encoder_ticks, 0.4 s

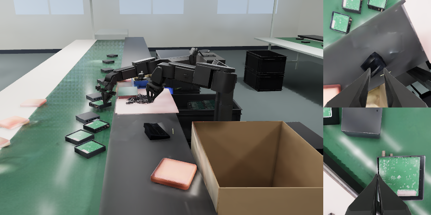R joints -79 19 86 -38 -80 26 57, 668 -142 16, 28 29 -92, 71 -71 -1, 2. L joints 120 -75 -112 115 99 9 -73, 384 328 187, 30 -17 -94, -50 -87 0, 31. Camera 475 1723 650, -10 -93 -34, -99 10 0
1151,2260,3028,1617,1139,2340,2701,2,3411,1200,775,3360,3175,2155,1218,31

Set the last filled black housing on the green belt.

1168,2246,3041,1638,1157,2344,2686,0,3411,1200,775,3360,3175,2155,1218,32
